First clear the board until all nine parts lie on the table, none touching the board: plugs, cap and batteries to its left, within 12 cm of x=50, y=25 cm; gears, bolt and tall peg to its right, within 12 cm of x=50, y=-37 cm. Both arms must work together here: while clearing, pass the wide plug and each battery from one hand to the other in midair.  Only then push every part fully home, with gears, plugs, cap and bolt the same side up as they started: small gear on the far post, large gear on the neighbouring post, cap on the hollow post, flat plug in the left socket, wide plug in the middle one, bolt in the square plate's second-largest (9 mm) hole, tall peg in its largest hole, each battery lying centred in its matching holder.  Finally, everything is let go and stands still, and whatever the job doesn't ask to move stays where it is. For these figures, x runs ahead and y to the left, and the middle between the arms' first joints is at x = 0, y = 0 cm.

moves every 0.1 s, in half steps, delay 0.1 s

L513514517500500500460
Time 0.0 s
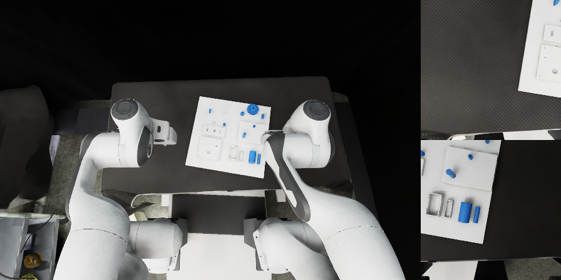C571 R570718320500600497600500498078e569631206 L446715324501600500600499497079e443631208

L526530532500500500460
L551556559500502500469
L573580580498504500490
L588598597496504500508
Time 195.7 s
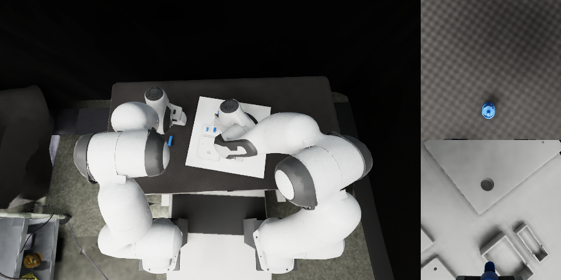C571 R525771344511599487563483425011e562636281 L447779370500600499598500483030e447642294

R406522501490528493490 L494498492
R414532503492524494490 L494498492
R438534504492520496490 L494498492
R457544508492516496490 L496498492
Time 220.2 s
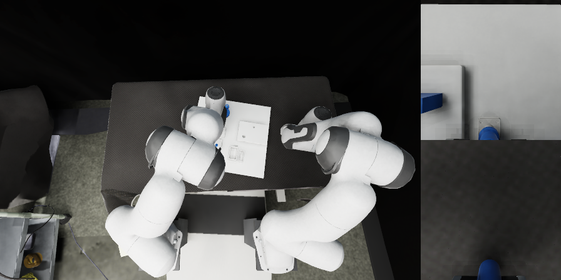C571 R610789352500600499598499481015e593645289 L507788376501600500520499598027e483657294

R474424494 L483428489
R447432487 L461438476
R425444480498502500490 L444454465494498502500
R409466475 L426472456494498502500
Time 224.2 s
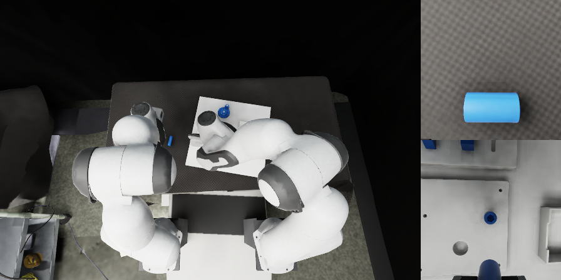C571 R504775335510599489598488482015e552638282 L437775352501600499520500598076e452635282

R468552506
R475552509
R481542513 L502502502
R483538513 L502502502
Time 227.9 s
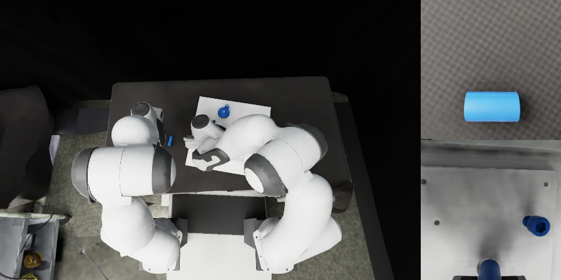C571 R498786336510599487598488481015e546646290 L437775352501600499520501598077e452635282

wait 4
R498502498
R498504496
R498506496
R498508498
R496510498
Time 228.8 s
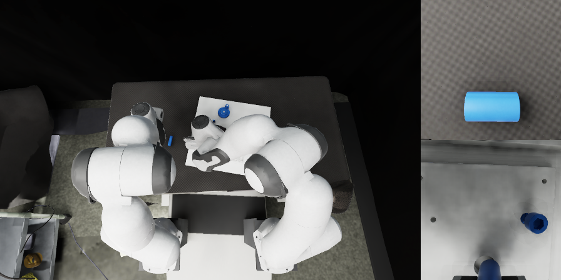C571 R499786335510599487598488482015e546646290 L437775352501600499520501598077e452635282

R496510500
R496510502
R494512502
R494512504
R494512506
R492514506
R492514506
R492514506
R492514506
R492514506506500504490
R494516504510500507490
R496516502513500511490
R502514496515502511490
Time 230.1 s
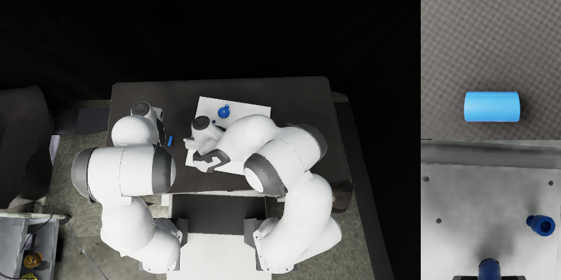C571 R498787335508599490598490483015e546646290 L437775352501600499520501598077e452635282

R502514494517504511490 L496522502
R502510496515504511490 L494540502
R502506496514504509490 L492548504502502500500
R502506496508506504490 L490554505
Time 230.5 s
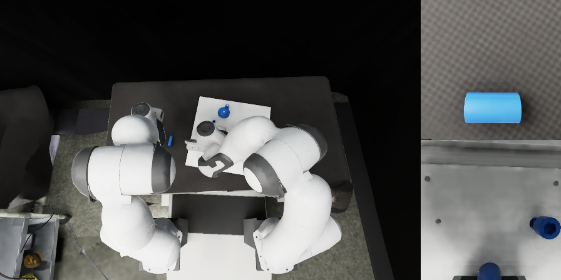C571 R498789335502600497599497483015e545646290 L437776352501600499520500598077e452636283

R500506496506506502490 L490552507
R500506496502506500490 L491548510
R500508496 L491540512
R500508496 L493534512
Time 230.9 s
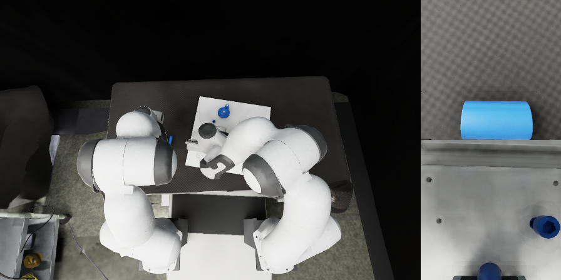C571 R498789335501600499599499483015e545646289 L436782351500600500519500598077e452639288

R500508496 L493528510
R500508496 L495526510
R500510496 L494526508
R500510496 L494526508
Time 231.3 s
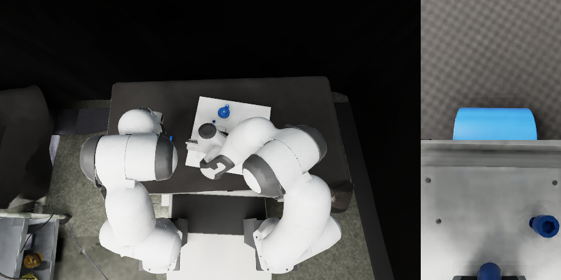C571 R498789335501600499598499482015e545646289 L436785352500600499520500598077e452641291

R500510496 L494522508
R500510496 L496518506
R500510496 L498514506
R500510496 L498510506
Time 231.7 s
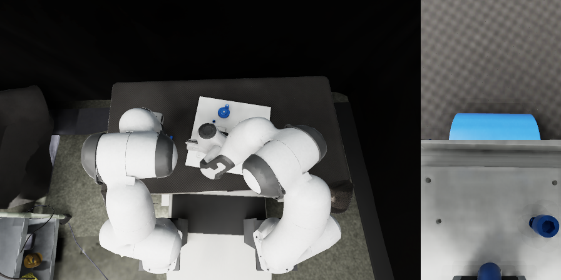C571 R498789335501600499598499482015e545646289 L435787352500600499520501598077e452642293

R500510496 L498508506
R500510496 L496508506
R500510496 L498508504
R500510496 L498508502
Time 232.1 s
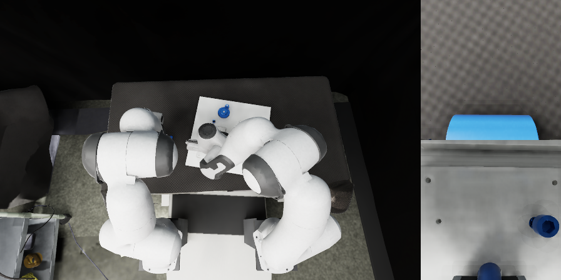C571 R498789335501600499598499482015e545646289 L435787352501600500520500598077e452643293

R500510496 L500504502
R500510496
R500510496
R500510496
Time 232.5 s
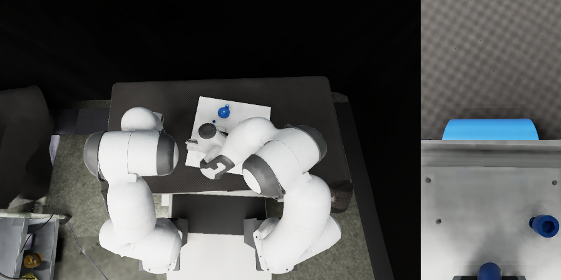C571 R498789335501600499598499482015e545646289 L435789353501600500521500598077e452644294

R500510496
R500510496
R500510496
R500504496
R500496496
R500496496500502500521 L500498498498500500460
R500496496500502500521 L500498498498500500460
R500496496500502500520 L500498498498500500460
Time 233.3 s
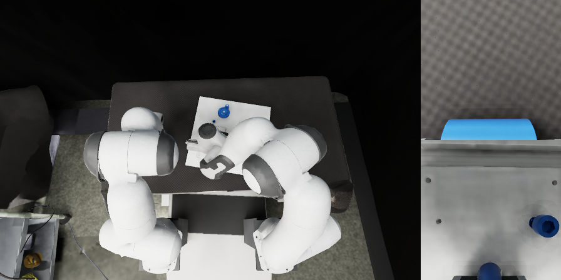C571 R498789335501600499598499482015e545646289 L435789353501600500521500598063e452644294

R500496496 L500498498498500500460
R500474498 L500498498498500500460
R500452498 L500498498498500500460
R502422498 L500482498
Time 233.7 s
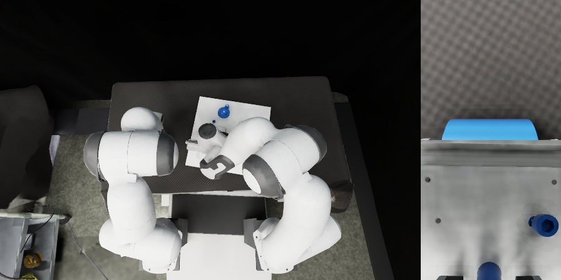C571 R498788335501600500598499482034e545645289 L435789353501600500521500598058e452643294

R508398496 L500466498
R532400498 L502438498
R554414501 L506412498
R556440499 L508418494
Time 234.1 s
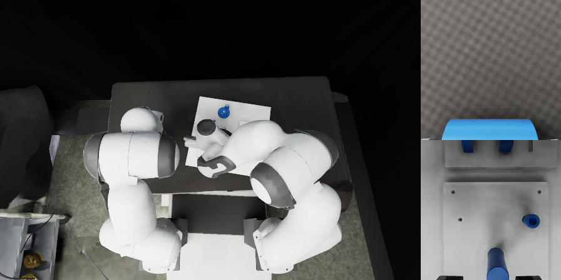C571 R498777336500600501598500480034e549639283 L435785354500600499522501598058e453642292

R574462500 L519426487
R584474501 L525440479
R594480501 L529450476
R600480506 L542460474
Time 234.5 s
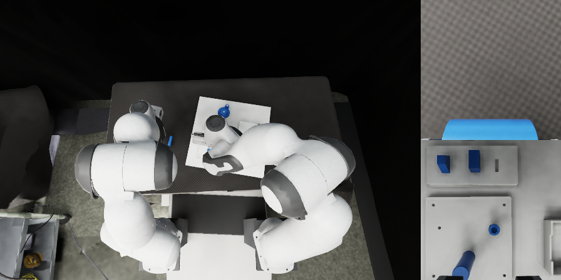C571 R507772337501600501598499480034e554635277 L437775355501600500522500598058e453636284

R602476506 L552470475
R602474508 L558476473
R574478502 L543484476
R574478502500498502540 L554488475
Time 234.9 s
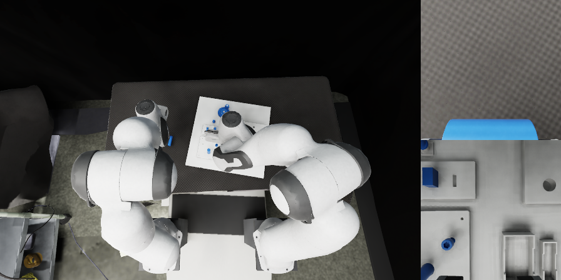C571 R521770339501600500598499480034e559632274 L444771353501600500522500598058e453633279

R578480505500498502540 L566490474
R592478507500498502529 L582492473
R574482506500498500508 L565492478
R578482507 L570492476
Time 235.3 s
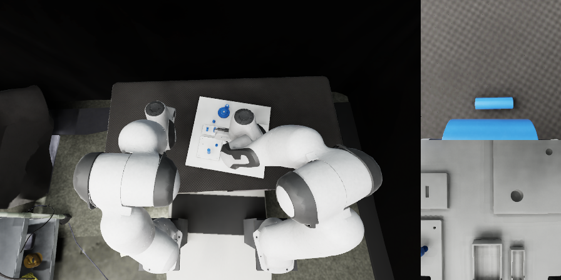C571 R532768341501600500598499480076e562631271 L453771350501600499522501598058e455633276

R580482507 L574494476
R592480507 L586494473
R574482506 L569494478
R578482505 L571494478
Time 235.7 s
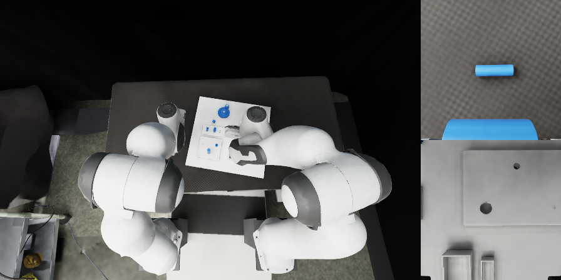C571 R543767343501600501598499480076e564630269 L464771348501600498522501598058e458632275

R582480505 L576494476504496500490
R592480505 L586494475
R574482504 L567494480
R578482505 L571494480
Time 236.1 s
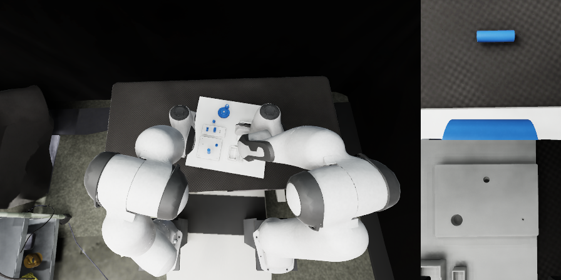C571 R554765345501600501598499480076e567629268 L476771345501600498521502598058e461632273

R580480505 L573494482
R590478505 L585494483
R572482504 L569494488
R576480506 L575494490
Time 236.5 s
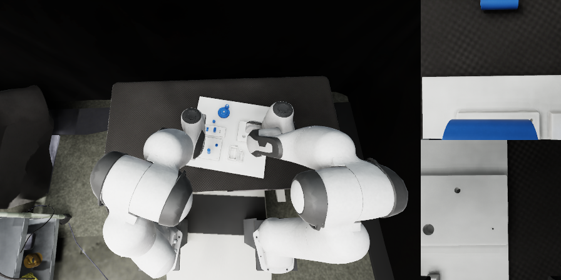C571 R566763346502600501598499480076e569628266 L486771342501600498521502598058e463632272

R578480511 L577496490
R589478513496496504500 L589498489
R571482512 L569500492
R575482514 L573504490
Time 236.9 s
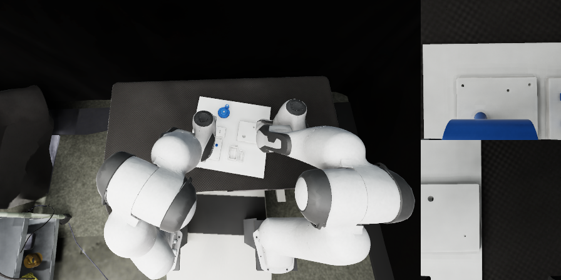C571 R577762347502600501598499480076e572628265 L497769339502600500521500598058e466632270

R577482515 L577506490
R587480517 L589508489500496504490
R569484514 L571508492
R573486514 L577508492
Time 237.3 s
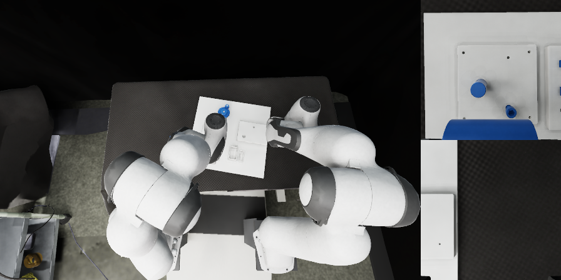C571 R588759348502600501598499480076e574628265 L508769337502600500521500598058e469633269

R575488516 L579510493
R575490516 L579508493
R571492518 L579518493
R561496518 L570528494
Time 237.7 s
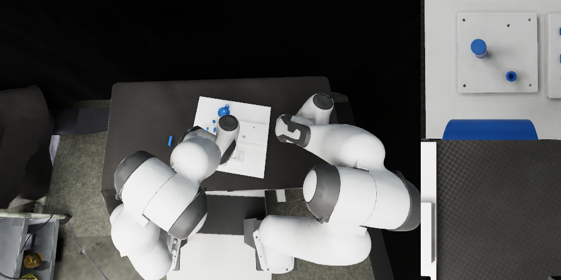C571 R598757349502600502598498480076e576628265 L519769335502600500521500598058e473634269

R545500515496498504500 L552530497
R527504512496498504500 L536538500
R515506511496498504500 L524542503
R510506509496498504500 L518542505
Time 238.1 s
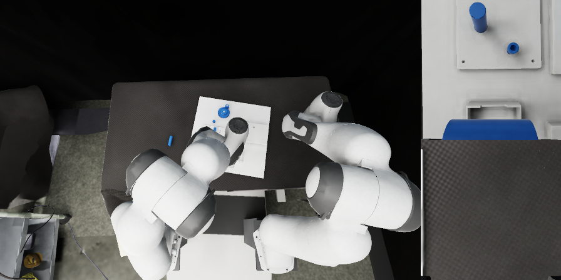C571 R604756351502600502598498480076e577629265 L526772333501600499521501598058e478637270

R508506508496496504500 L516538505
R508504506496496504500 L516530507
R508504506496498504500 L516528507502494498490
R508504506 L514526507502494498490
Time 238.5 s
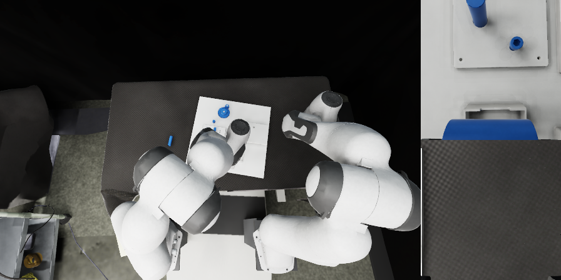C571 R604756351502600501598498481076e577629266 L526776333499600499522502598058e481639272

R508504506 L514524507502494496490
R504502504 L512526507502494496490
L512526505502494496490
L512522507502496496490
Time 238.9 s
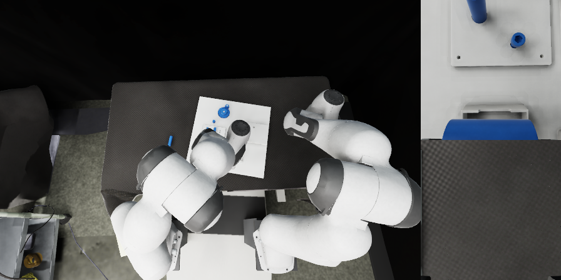C571 R605757352501600500598499481076e578629267 L527778333499600499521502598058e482640273

L512518507
R496498498 L512514507
R496498498 L512510507502496496490
R496498498 L510510507502496496490
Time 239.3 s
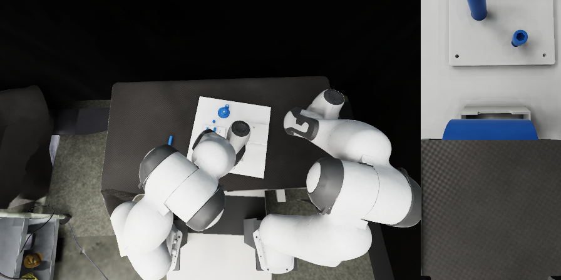C571 R605757352501600499598499481076e578629268 L527780333499600499521502598058e483641274

L510508507502496496490
L508508504
L506508502
L504504500
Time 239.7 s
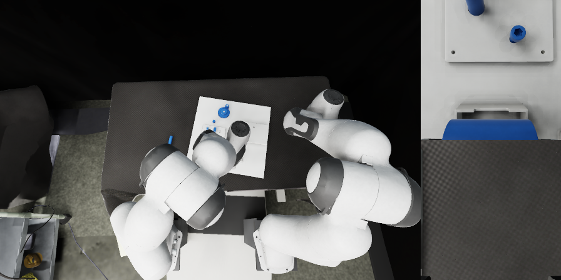C571 R605757352500600500598499481076e578629268 L528780334500600499520500598058e483642274

hold
hold
hold
hold
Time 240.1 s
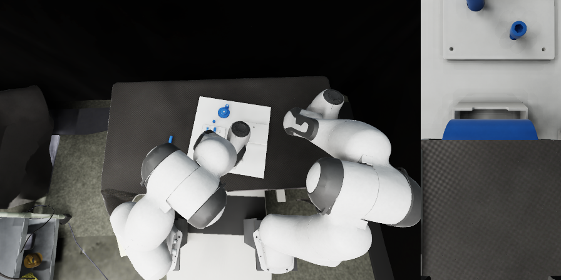C571 R605757352500600500598499481076e578629268 L528781334501600500519500598058e484642275

hold
hold
hold
hold
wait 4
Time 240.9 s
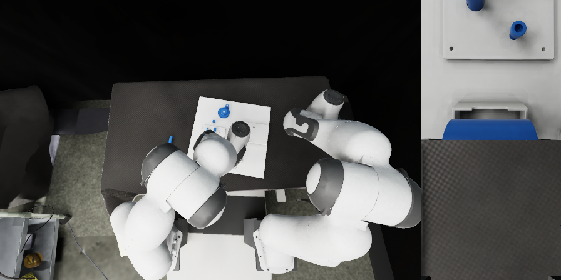C571 R605757351500600500598499481076e578629267 L528781334501600500519500598058e484642275

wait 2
L498502500
L498506500
L500508504
L502512508
L504514508
L504518508
L504520508
L504522508
L504524508
L504524508
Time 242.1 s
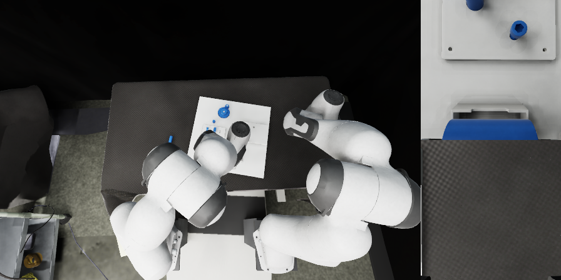C571 R605756351500600500598499481076e578629267 L528782334500600500519500598058e484643275

L506524508
L506522506
L506522506
L506522506
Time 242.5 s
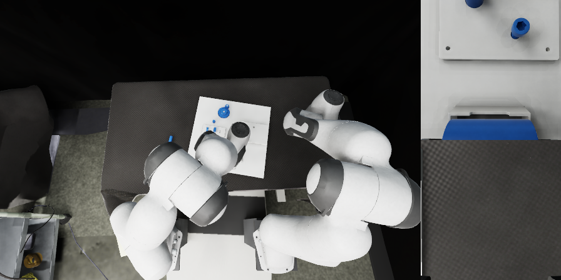C571 R605756351500600500598499481076e578629267 L528783334500600500519500598058e485644276

L504522506
L504522506
L504520506
L504520504
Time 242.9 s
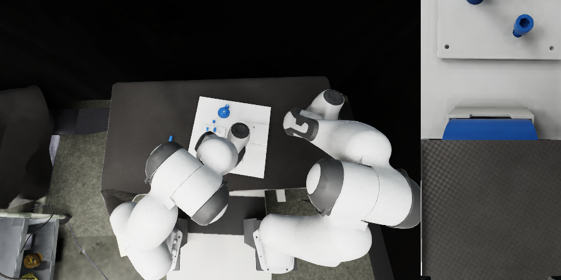C571 R605756351500600500598499481076e578629267 L528785334500600500519500598058e486645277

L504518504
L504518504
L504518504
L502516504
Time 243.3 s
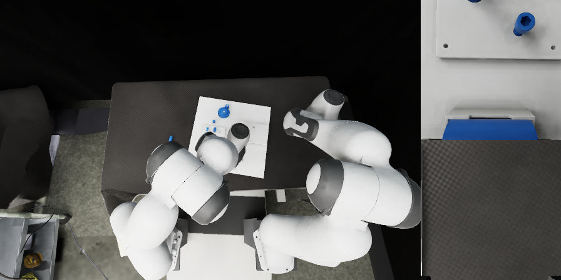C571 R605756351500600500598499481076e578629267 L528785334500600500519500598058e486645277

L502516504
L502516504
L502514504
L502510504
L502506504
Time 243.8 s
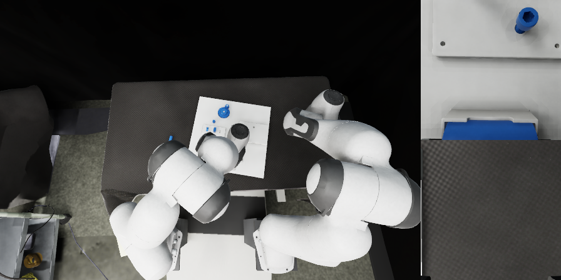C571 R605756351500600500598499481076e578629267 L528787334500600500518500598058e487646278

L502506502
L502506502
L500506502
L500500502
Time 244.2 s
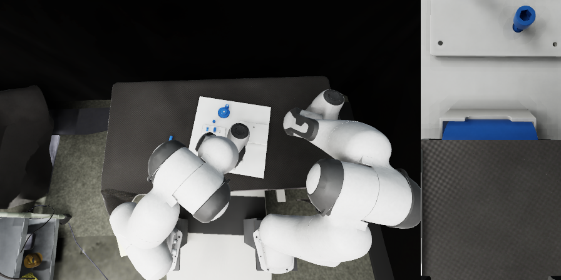C571 R605756351501600500598499481076e578629267 L528787334501600500519500598058e487646278

L500496502
L500496500500500500515
L500496500500500500515
L500496500500500500515
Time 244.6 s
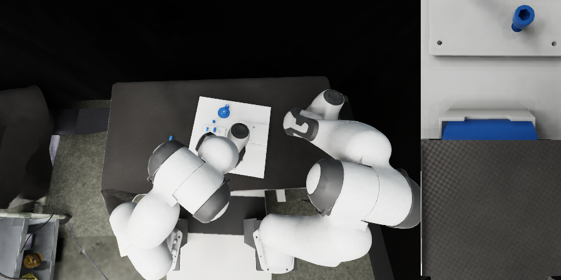C571 R605756351501600500598499481076e578629267 L529787334501600500519500598062e487646278

L500496500500500500506
L500494500
L500492500
L498492500
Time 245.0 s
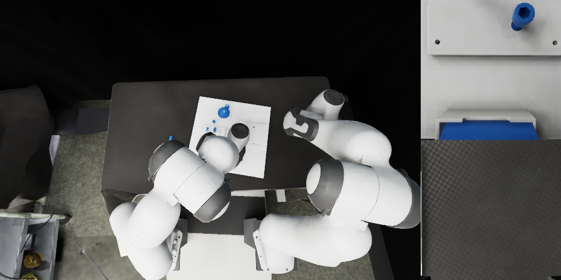C571 R605756351501600500598499481076e578629267 L529787335501600500519500598072e487646278

L498492498
L498492498
L498472498
L498450498
L488434499
L476426497
L450436497
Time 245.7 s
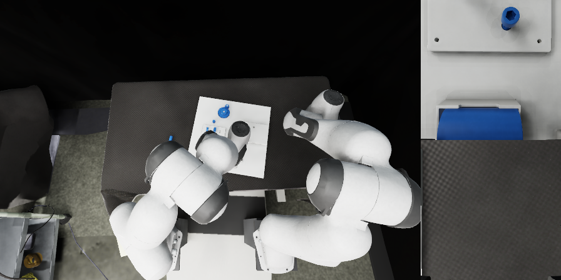C571 R605757351501600500598499481076e578629267 L530782336503600501519499598072e485644277

L432448496
L396470502498502506500
L369486506498502506500
L347496513498502506500
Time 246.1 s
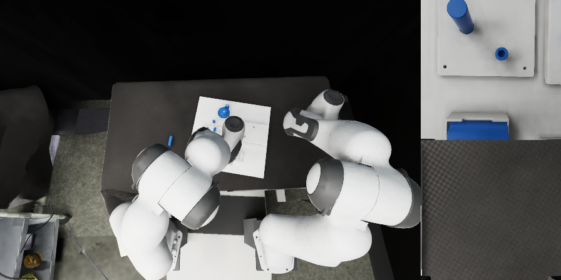C571 R605757351501600500598499481076e578629267 L524776338503600501518499598072e480640274

L339498517
L339498519
L343498517
L347498515
